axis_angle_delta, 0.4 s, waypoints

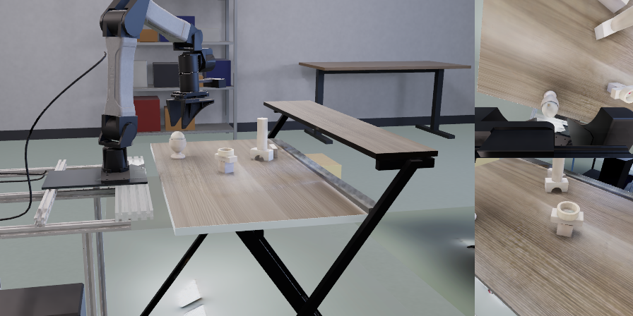R 181 175 104, 3 -4 -100, 37 -93 5, 64. Camera 21 -1400 382, 20 95 -24, 98 -21 0

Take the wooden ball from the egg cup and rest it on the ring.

position: -0.4 0.4 -3.0; rotation: 0.72 0.69 0.00 2.1; gripper: 6.4
